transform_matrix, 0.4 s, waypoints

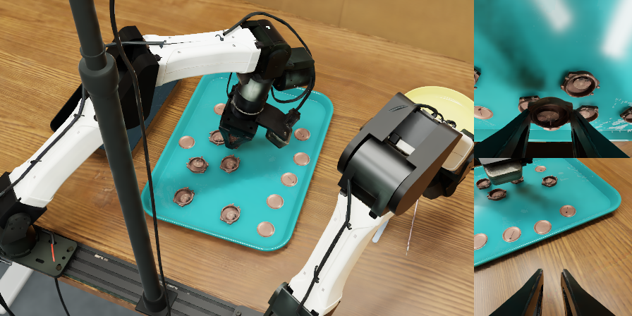R 355 -256 69, 29 78 -56, 93 -36 -2, 14. L 343 -18 55, -6 23 -97, -99 -12 4, 37. Camera -343 -303 999, 55 22 -81, 38 -93 0
right matrix: 0.219 0.933 0.286 0.355 0.517 -0.359 0.777 -0.256 0.827 -0.023 -0.561 0.069; gripper: 0.014
left matrix: 0.112 -0.992 -0.064 0.343 -0.964 -0.124 0.234 -0.018 -0.240 0.036 -0.970 0.055; gripper: 0.037

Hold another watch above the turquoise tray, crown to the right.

right matrix: 0.220 0.933 0.286 0.355 0.517 -0.360 0.776 -0.256 0.827 -0.023 -0.562 0.069
left matrix: 0.494 -0.863 -0.108 0.336 -0.848 -0.505 0.159 -0.009 -0.192 0.013 -0.981 0.075; gripper: 0.026
